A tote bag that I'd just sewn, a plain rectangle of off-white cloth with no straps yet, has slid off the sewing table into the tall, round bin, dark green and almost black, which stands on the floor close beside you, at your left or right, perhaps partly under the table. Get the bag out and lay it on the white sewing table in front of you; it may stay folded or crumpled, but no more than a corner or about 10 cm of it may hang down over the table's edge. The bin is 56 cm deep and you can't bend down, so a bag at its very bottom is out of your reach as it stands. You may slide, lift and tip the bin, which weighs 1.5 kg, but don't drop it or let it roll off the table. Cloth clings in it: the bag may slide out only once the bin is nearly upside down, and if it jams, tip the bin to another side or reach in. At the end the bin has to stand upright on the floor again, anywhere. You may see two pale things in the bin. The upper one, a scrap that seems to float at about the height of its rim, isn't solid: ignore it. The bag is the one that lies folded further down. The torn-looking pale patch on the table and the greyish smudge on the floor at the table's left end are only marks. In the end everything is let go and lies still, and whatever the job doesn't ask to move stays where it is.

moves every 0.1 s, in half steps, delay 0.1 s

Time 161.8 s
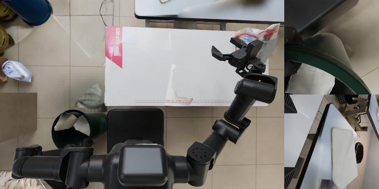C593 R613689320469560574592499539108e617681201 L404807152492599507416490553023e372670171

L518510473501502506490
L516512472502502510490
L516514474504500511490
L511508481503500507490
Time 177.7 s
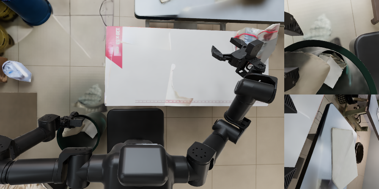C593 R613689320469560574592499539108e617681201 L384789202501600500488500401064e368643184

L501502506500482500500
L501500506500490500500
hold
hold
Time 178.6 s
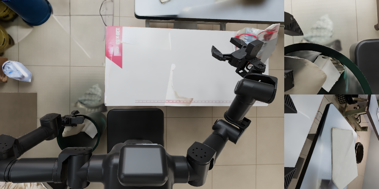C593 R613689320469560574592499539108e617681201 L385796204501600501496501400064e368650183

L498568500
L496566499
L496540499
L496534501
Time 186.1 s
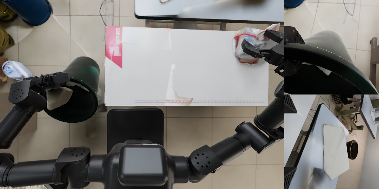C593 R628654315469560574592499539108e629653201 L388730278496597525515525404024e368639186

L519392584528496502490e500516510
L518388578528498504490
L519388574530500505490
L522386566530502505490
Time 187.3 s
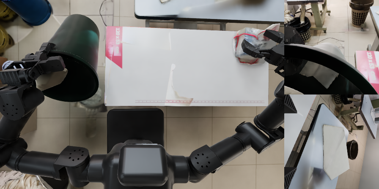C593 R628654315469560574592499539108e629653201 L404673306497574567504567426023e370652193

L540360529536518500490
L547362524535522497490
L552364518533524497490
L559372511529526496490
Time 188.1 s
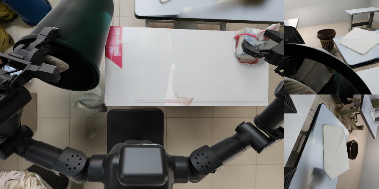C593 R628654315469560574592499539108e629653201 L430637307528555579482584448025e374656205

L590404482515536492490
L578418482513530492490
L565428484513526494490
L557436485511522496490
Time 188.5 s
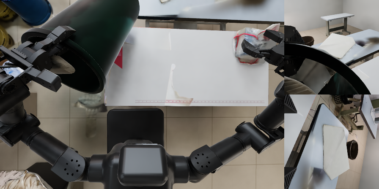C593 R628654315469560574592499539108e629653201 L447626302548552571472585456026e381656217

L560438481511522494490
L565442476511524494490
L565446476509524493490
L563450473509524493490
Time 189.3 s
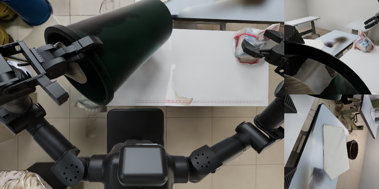C593 R628654315469560574592499539108e629653201 L471618290570552550459585469027e389653228

L561492469507522493490
L548516477508514489490
L531536485508508487490
L518532491508504487490
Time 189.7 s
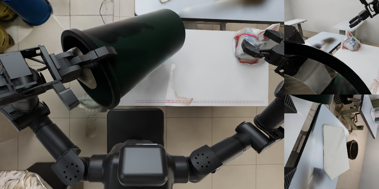C593 R628654315469560574592499539108e629653201 L481623283576550541456586475027e391656229

L516530490508504485490
L520538489511504481490
L516530490508502485490
L516536488506504485490
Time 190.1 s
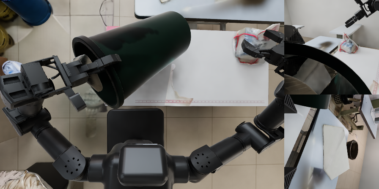C593 R628654315469560574592499539108e629653201 L484634281580544541461590480027e387666222

L521540485509504481475
L518532489507504483475
L518534487507504483476
L521540485509504481490
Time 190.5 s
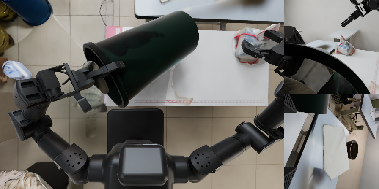C593 R628654315469560574592499539108e629653201 L487644278584536540467593484025e384673213

L521544481507506481490
L521542481507506481490
L519536485505504481490
L517528484505504483490
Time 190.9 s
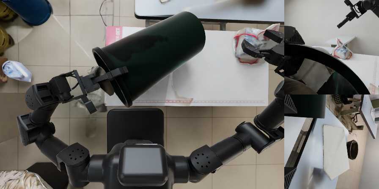C593 R628654315469560574592499539108e629653201 L490655275588527538475596490024e384681204

L512510490504504486490
L511504492504504488490
L511502494504502486490
L511504496502502486490
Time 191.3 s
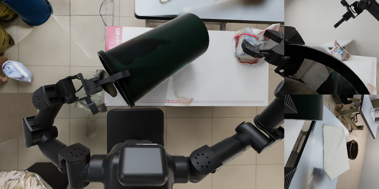C593 R628654315469560574592499539108e629653201 L492662272590523537478597492024e384686200

L509496497502502488490
L507492497504502488490
L507492497504500488490
L507492497502500488490
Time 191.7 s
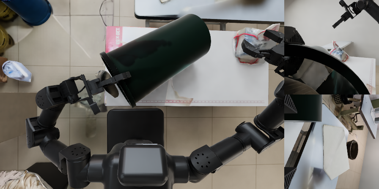C593 R628654315469560574592499539108e629653201 L493666271591520536481598493024e385688197

L509490495502502488490
L509490495504502488490
L509490497504502488490
L506484499502500490490
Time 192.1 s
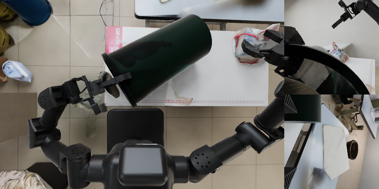C593 R628654315469560574592499539108e629653201 L494668271592518535483598494023e386690196

L504480499502500490490
L504480499502500490490
L504478499503500492490
L504478499503500492490
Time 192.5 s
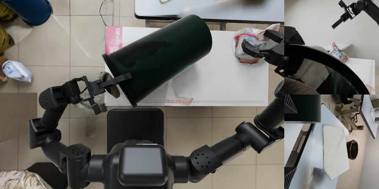C593 R628654315469560574592499539108e629653201 L494669271592518536483598494023e386690195

L504478499503500492490
L504480501501500492490
L502486500
L502490500
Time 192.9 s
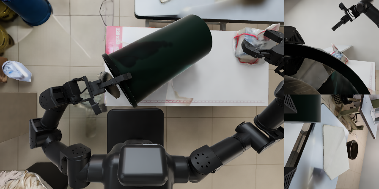C593 R628654315469560574592499539108e629653201 L494667270592515536486599494025e386691195

L500494500
L500494500
hold
hold
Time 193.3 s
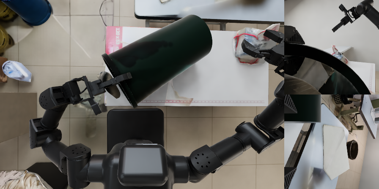C593 R628654315469560574592499539108e629653202 L494666270592515536487599494026e386691195

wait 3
R478510511499496496492
R454518523497492491492
R434522532498488490480
R432520534498486490483
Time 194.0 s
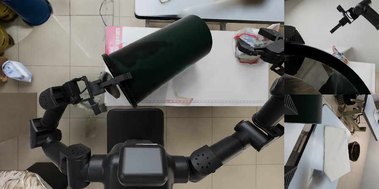C593 R623656318469562572591497541102e628654204 L494666270592514536487599494026e386691195

R432520534498486488488
R456510522499490492495
R454510521499490492486
R447512526498490490486
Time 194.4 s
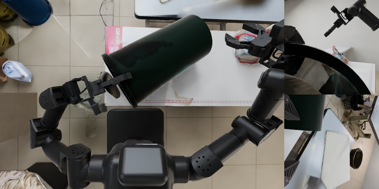C593 R613660324469565569587491548086e625654209 L494666270592514536487599494026e386691195

R428520533496486489489
R450510523497490493495
R452510523497488491485e488486522
R447510528498486490485e484484528
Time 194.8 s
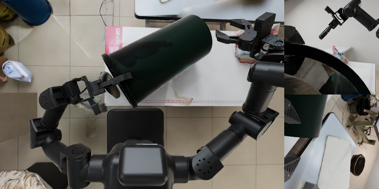C593 R602664329468569565582487555073e621653215 L494666270592514536487599494026e386691195

R432516532498484488488
R454510523499490492495
R452510523497490491483
R445510528498486490484
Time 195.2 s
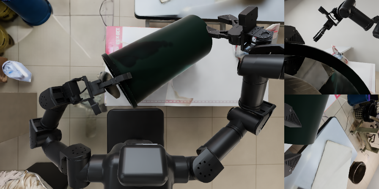C593 R592666334468573561576482562058e617651221 L494666270592514536487599494026e386691195

R428514533498482488487
R456510523497490491495
R452510523497488491480
R445510528498484488481
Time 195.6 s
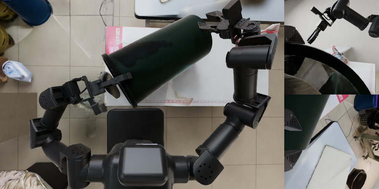C593 R582669339468576556569478569042e612649227 L494666270592514536487599494026e386691195

R430516532496480485485
R454508523497488491494
R454510521497488491490
R447514528498484488491
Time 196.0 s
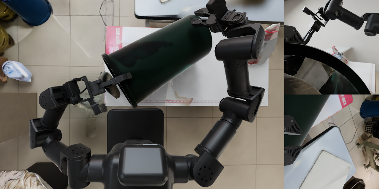C593 R572672344468580551559475576025e605647234 L494666270592514536487599494026e386691195

R430520532496480485493
R454512521497488491500
R458518520499488492500
R454530525498484490500
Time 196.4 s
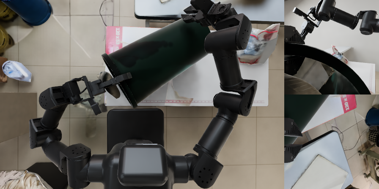C593 R561676349469583546549472583017e596644239 L494666270592514536487599494026e386691195

R446536524496482489500
R463540518497488491500
R476546512499492494500
R490546496
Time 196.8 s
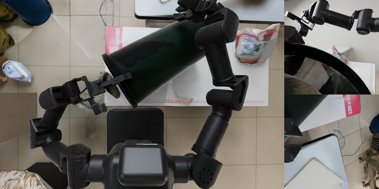C593 R553683354470586542538470588017e589644243 L494666270592514536487599494026e386691195

R505540481
R520524473 L500502498500502500490
R527512470 L501502496
R529502470 L503504494500504500490
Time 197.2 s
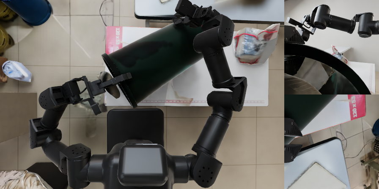C593 R555689350470586541537470588017e593648241 L494666270593514535487599495026e387691195

R534502467 L503506496
R534504465 L500506498500504500490
R534506465496500499500 L498506500
R534510465 L498506502
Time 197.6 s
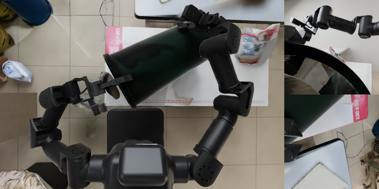C593 R561688344470586542536469588016e601650236 L495666268594513532487599496026e387691196

R534512465 L500508502498502502490
R534512461 L500510500
R535514459 L498510500498502502490
R533514459 L498510500
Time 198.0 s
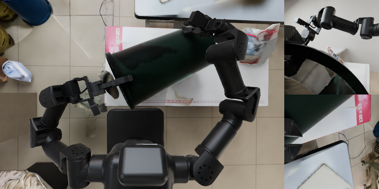C593 R567688338470586542536469588016e608651230 L495665267594513530488599496027e387690196

R530514460496500497500 L498512502498502502490
R520514473 L498512502
R516514476 L497510504
R516514472 L498510502
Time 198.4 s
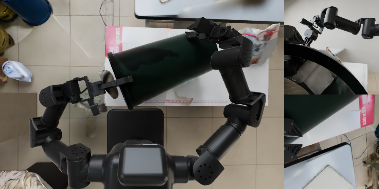C593 R571688333471586542535469588016e614651225 L495666267595513529488599496026e387690196

R517514470 L498510502500502502490
R511516479 L498510502
R509516483 L497508506
R509516481 L497508504
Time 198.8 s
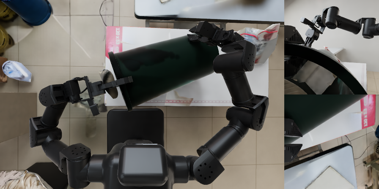C593 R574687329471586542535469588016e616651222 L496666266595513527487599497026e387690196

R511516479 L497508504
R509516481 L497508504
R509516481 L497508504
R509516481 L498508502
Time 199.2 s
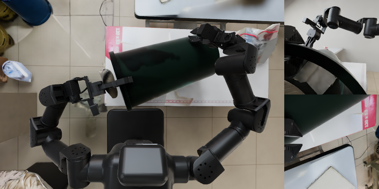C593 R576687327471586542535469588016e618651220 L495666266595513527487599497026e387690196

R506516485 L500506500
R502514490 L500504500
R499514492
R499514492
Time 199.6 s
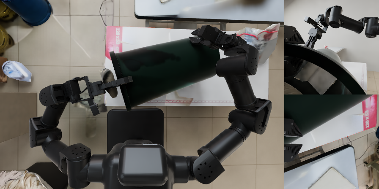C593 R576688326471586542535469588016e619651219 L495667266595514528487599496026e387690196

R499514492
R499514492
R499514494
R499514494
R499514492
R499514492
R499514494
R499514494
R499514494
R499508496 L500502500
R500504500 L500504500
R499498504 L500506500
R497494508 L500506500
R497492506 L500502500498502500514
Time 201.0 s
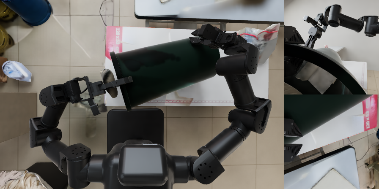C593 R577688326471587540536471589016e618651220 L495668266595514528486599496025e387690196

R497492504 L500500500498502500507
R499492504 L500500498500502500505
R499492504 L500504498
R499492504 L500504500
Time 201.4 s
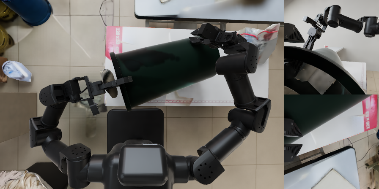C593 R577688326471587540536471589016e618650220 L495668266595514527487599496033e387690196

R498496502
L500504500500500500515
L502504498500500500515
L500506500500500502512
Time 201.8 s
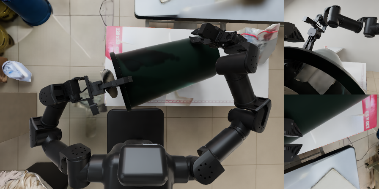C593 R576688327471587540536471589016e618650221 L495667266595513527488599497039e387690196

L500508500500500502505
L500506500
L500506500
L500504500
